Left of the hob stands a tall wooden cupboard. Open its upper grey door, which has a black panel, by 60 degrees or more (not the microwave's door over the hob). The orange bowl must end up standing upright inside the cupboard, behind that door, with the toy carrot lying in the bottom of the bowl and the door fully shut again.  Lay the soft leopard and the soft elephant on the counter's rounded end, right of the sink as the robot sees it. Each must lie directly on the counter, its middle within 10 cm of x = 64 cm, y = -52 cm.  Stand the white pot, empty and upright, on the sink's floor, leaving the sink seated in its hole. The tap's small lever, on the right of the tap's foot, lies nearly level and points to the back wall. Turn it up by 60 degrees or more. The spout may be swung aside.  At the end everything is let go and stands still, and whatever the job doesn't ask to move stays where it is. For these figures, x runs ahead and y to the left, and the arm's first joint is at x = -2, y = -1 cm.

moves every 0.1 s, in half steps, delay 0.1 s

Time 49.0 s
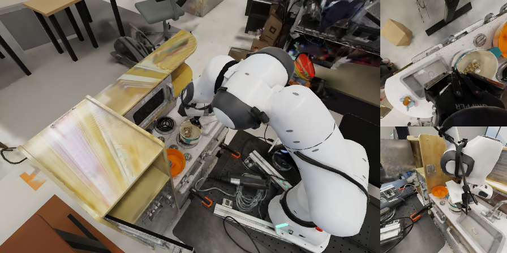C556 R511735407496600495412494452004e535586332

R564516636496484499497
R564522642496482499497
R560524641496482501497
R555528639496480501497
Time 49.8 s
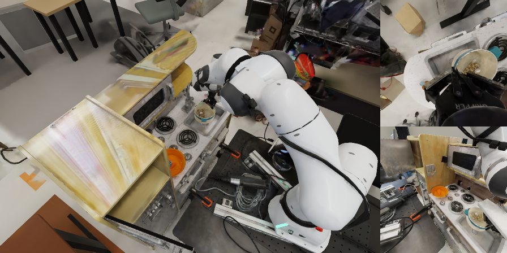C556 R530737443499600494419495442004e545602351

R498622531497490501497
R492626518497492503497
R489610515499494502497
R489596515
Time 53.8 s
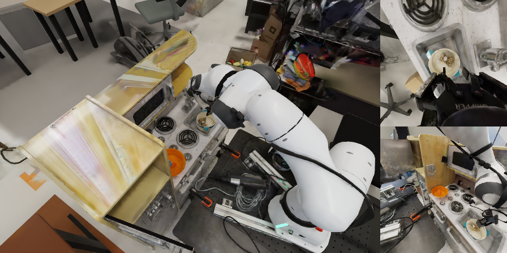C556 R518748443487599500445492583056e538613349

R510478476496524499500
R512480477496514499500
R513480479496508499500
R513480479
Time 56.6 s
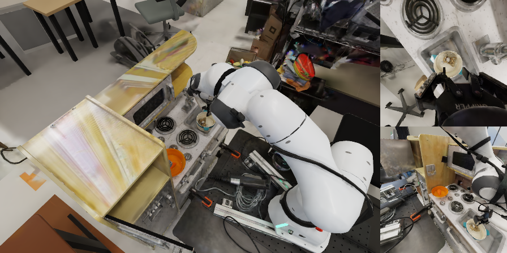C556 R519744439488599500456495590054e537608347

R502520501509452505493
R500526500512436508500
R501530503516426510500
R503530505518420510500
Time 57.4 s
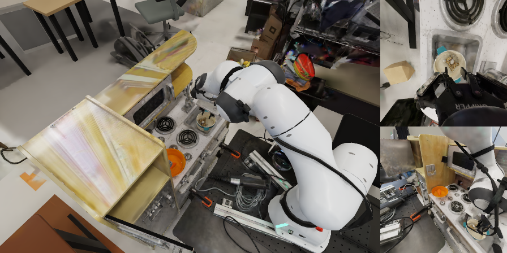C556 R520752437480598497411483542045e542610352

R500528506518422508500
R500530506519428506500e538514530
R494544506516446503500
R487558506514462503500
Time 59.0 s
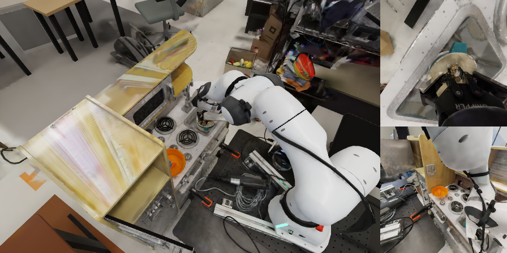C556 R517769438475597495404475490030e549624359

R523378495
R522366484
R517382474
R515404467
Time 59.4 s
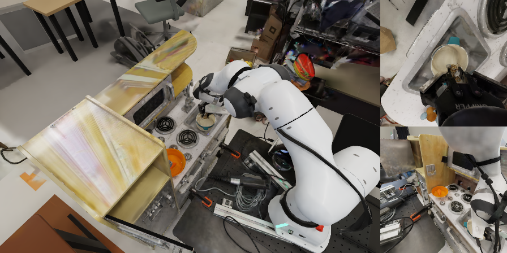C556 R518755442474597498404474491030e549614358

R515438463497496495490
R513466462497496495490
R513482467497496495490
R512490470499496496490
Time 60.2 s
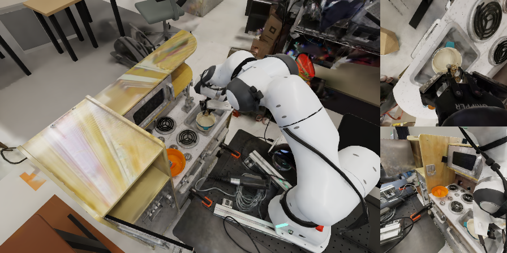C556 R520747439475597496404475490030e550605356

R504494493
R505500497
R503504503
R503506505
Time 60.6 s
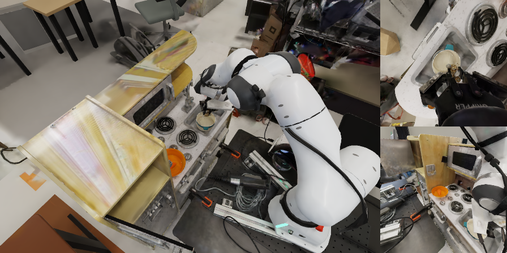C556 R520745437476597496404475489030e550602355

R500504506
R500504506
R498504506
R499504504
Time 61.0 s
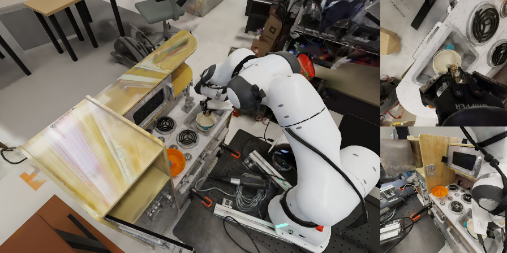C556 R520745437476597496404476489030e550602355

R497504503
R497504503
R497504503
R499504504
R499504504
R499504504
R499504504
R499502504
R499502504
R497500503
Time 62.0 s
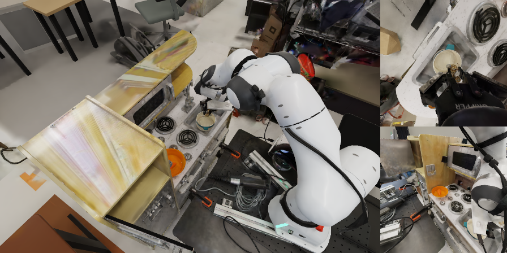C556 R520745437476597496404476489030e550602355

R499500504
hold
hold
hold
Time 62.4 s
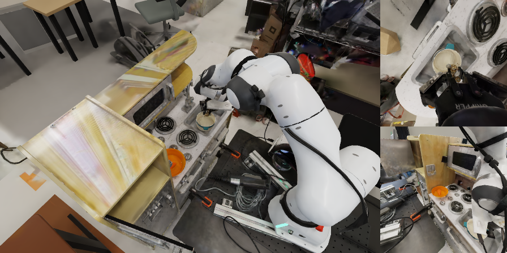C556 R520745438476597497404476489030e550603355

hold
R515498518505508497490
R530496537508514496490
R555494574515526492490
R576492601518536489490
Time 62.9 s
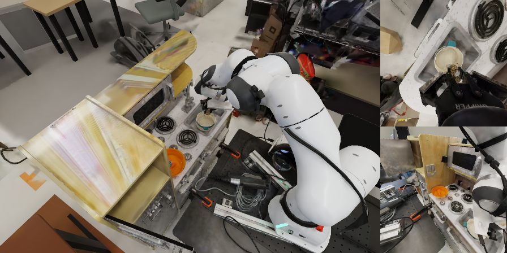C556 R523745441478597500403478493030e550603356

R591492624523544489490
R598494634525548487490
R596496636527548488490
R590498634527548488490
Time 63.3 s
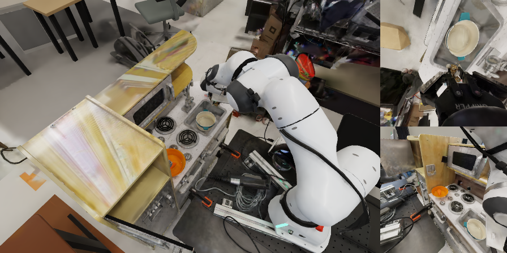C556 R538742459487598516402485513030e551608358

R574506618522540491490
R562514605520534492490
R538532580515522494490
R523546565509512497490
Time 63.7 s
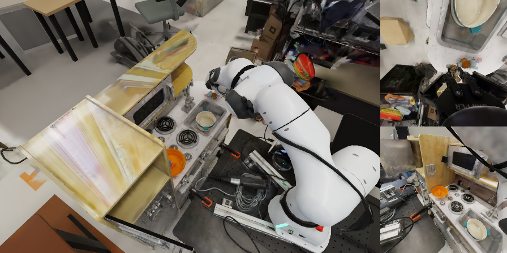C556 R550742475497596528406488532030e552618360

R511552544507504498490
R506550532
R505542523
R502534518
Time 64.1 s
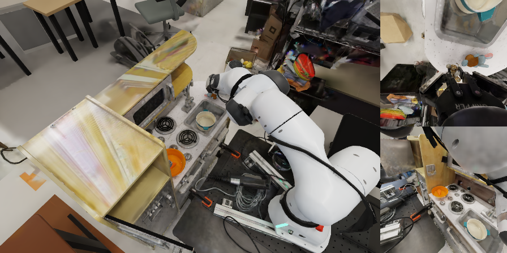C556 R552749480499595531407488535030e553628361

R503520516502500501522
R504510514502500501522e518516508
R504502512502500501522
R503498509501500503514
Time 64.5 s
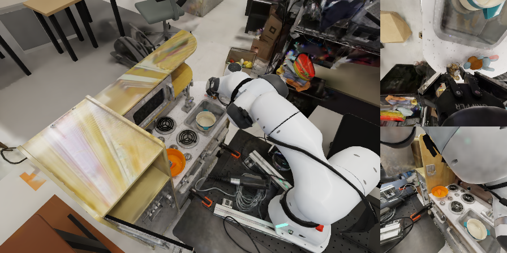C556 R552753481500595531407489535041e554632362

R502498507499500502506
R501500504
R501500504
hold
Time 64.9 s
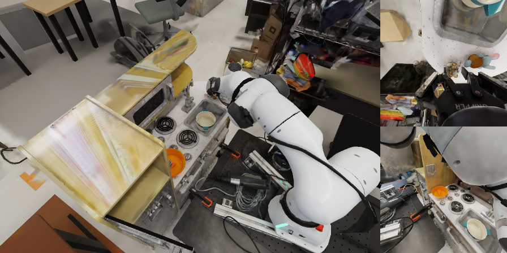C556 R552752482500595532407488535052e555633362

hold
hold
R499502497
R499502496
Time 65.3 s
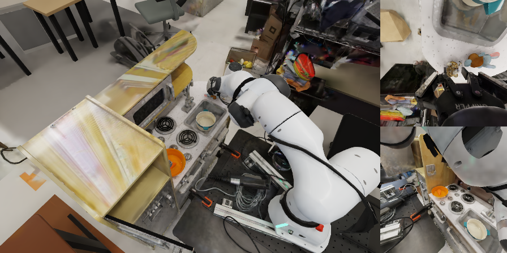C556 R552752483499595532407488535052e556632363

R499482489
R501464485
R500432475
R503404461
R503394453498500499537
R506394445498498499537
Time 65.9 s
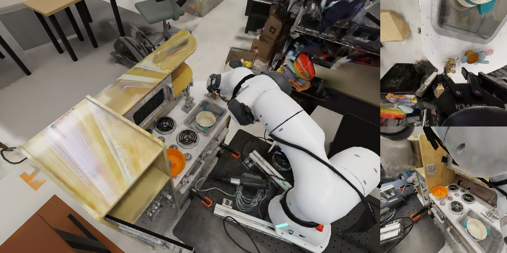C556 R552746483499595532407487535053e555627362

R508414444498498499534
R512436445496498499525
R514460452499500497517
R513476460499498497508
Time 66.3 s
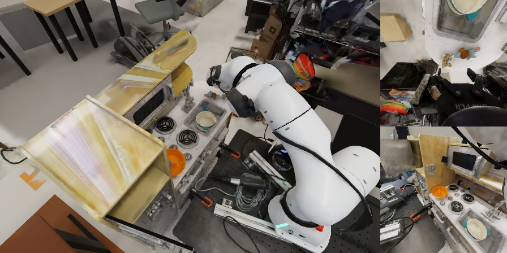C556 R551735480498595532408486535085e553616360

R513484467
R513486473
R511486479
R509484480
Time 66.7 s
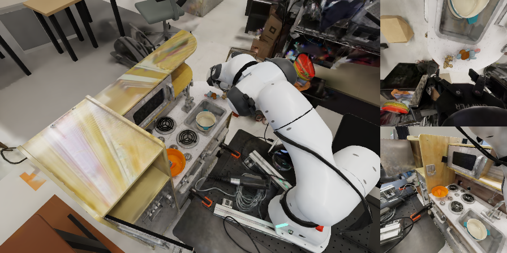C556 R552734478498595531407487535088e552613360

R507486479
R510494478
R513502481
R513508487
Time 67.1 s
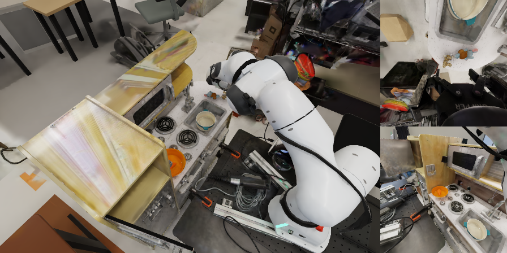C556 R551731477498595532407487534088e551610358

R510508495
R504506501
R500502506
R497502508
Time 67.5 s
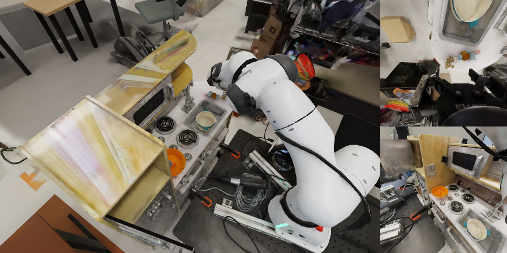C556 R553732475499595531407488535088e551609358

R497502508
R497502508
R497502508
R497502508
R498502506
R498502506
R499504504
R501504504
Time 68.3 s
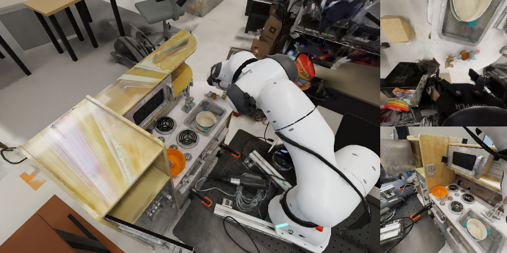C556 R553732475499595531407487534088e551609358

R501506503
R501506503
R501504503
hold
hold
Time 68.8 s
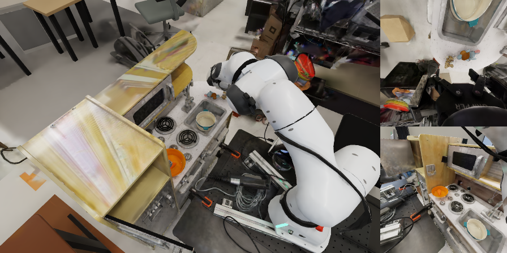C556 R553732476499595531407488534088e551610358

hold
R499500497e498500499
R497502497498498499500e498500499
R496504494498494499500e498500499
R491506490496486501500e498502499
R487510489494480500500e498502499
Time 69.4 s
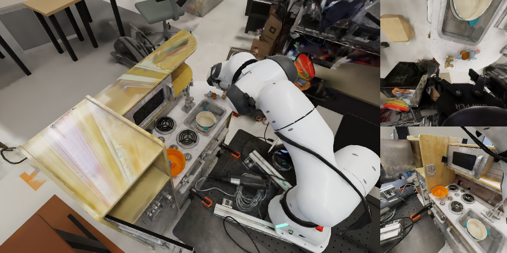C556 R553733476499595532407487534088e551610358

R480512485494474500500e498504499
R477514482491468501500e500504500
R471516480491462501500e500504500
R465518478491458503500e499506502
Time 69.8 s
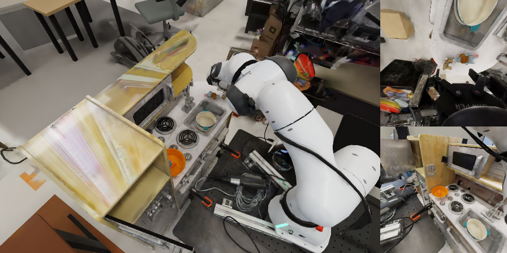C556 R551734475495595529403488523088e551611358

R463518479492454504500e499506502
R459518478494450506500e499508502
R455518476496446507500e499508502
R451516477497444508500e501508503
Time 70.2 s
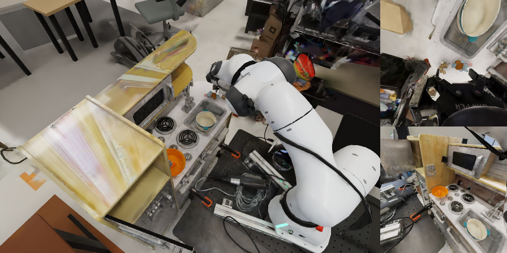C556 R545737472486596524401486498088e551612359

R446514478499442508500e501508503
R443512476501440511500e501510503
R440512478502438513500e503510503
R439510480506436515500e503510503
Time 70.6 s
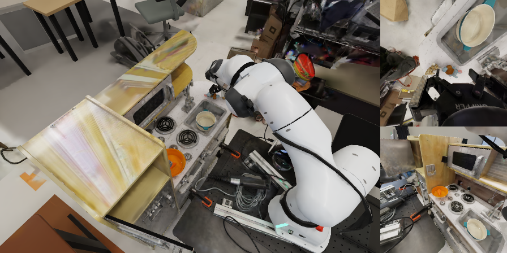C556 R538739469477595520405483473088e550613359

R439508481509436516500e503512503
R438504483513436517500e503512503
R437502485515438518500e505512504
R437498487518438517500e505512504
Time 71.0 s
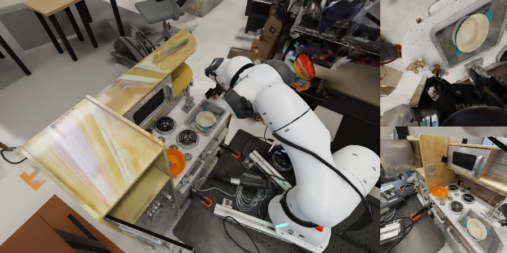C556 R529740466464592515420478444088e550615359

R436494489521440518500e505510504
R436492489523442520500e505510504
R438492490525446521500e507510504
R442490491525448519500e507510504
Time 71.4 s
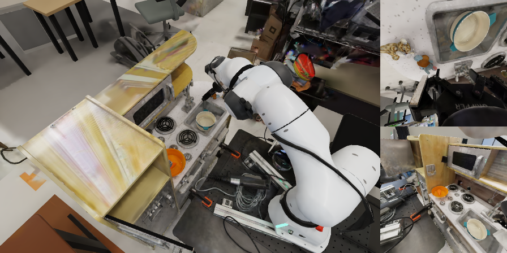C556 R519739465452587513442479421088e550617359

R446488492525452519500e507510504
R448486493525454519500e507510504
R451486494525458519500e507510504
R455486495524462517500e507508504
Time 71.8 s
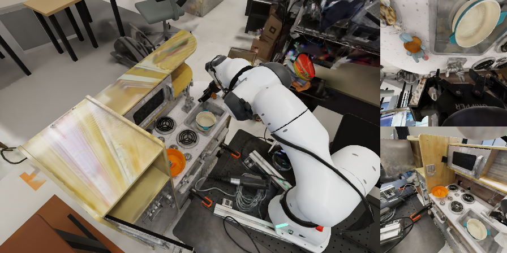C556 R511737464442580511464486408088e550618359

R461488495523468514500e505508504
R465488497521472513500e505506504
R472490495517476512500e505506504
R479492495513482511500e505504504
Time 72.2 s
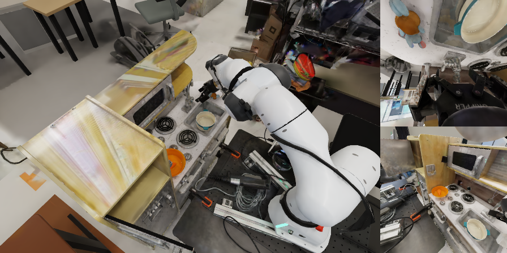C556 R505735464435575510479496402088e550619360

R485494495508486507500e505502504
R491496497504492506500e505502504
R495498496503494503500
R497498497
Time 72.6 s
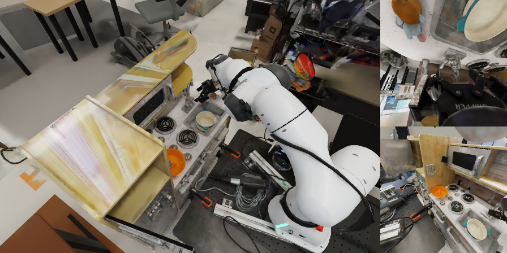C556 R503735464433573510485500401088e551619360

R497500495
R497500495
R497500495
hold
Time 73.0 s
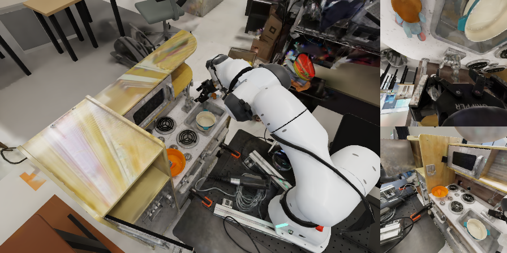C556 R503735463432573510486500401088e551619360

hold
hold
hold
hold
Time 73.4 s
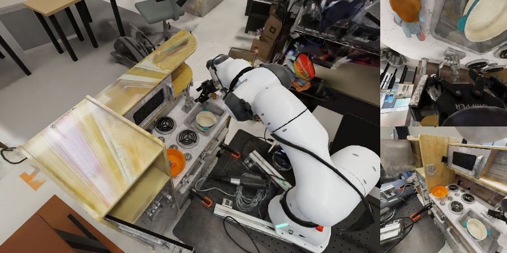C556 R502735463432572510487500401088e551620360

R494510500
R489520502
R485530506
R483536507
R482540511
R483540513
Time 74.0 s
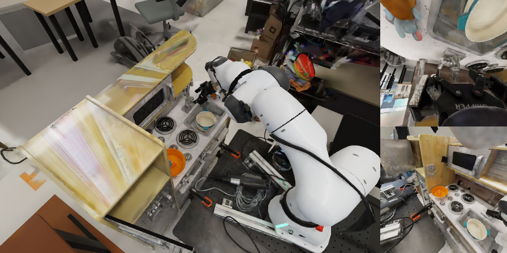C556 R500738463431572509488500401088e551623360

R480538514
R480538516
R479536518499506497500
R479536518499506497500
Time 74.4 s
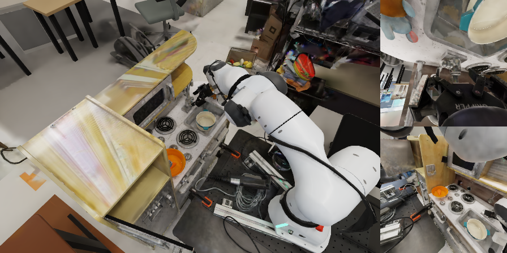C556 R497742462430571507490500401088e552629361

R478536520499508496500
R478536520499508496500
R481534519499508496500
R483532518501506496500
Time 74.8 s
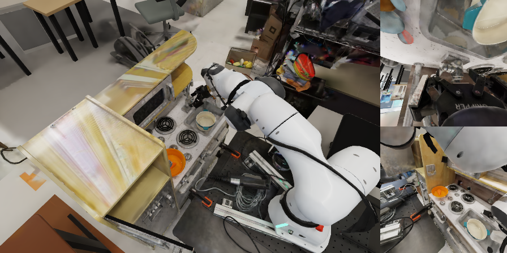C556 R494746463430571507489499401088e553635361

R486528516501506496500
R487528514501506496500
R484530511500506494500
R482530511500506494500
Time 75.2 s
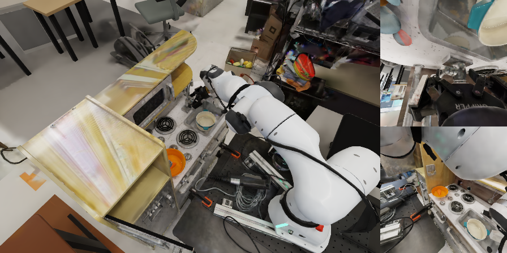C556 R492749464429570508489500401088e554640361

R485526508500506494500
R488520504500504494500
R492516499499504496500
R493512496497504495500
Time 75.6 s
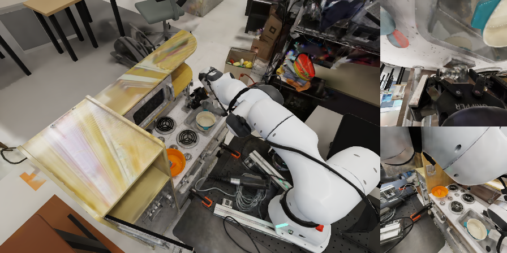C556 R491751465430570508488500401088e555643360

R494510494497504495500
R493510489497504495500
R493510489497504495500e494488500
R493510489497504495500e494488500
R495508490498504493500
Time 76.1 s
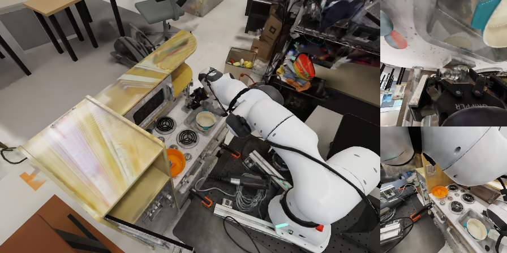C556 R491752465429570509488500401088e555644360

R496504492500502494500
R496504492500502494500
R496502492
R498500493
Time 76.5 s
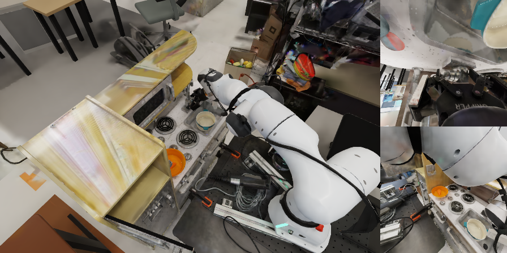C556 R490753465430571510487501401088e555644360

R499500491
R499500491
R499500491
R498500493
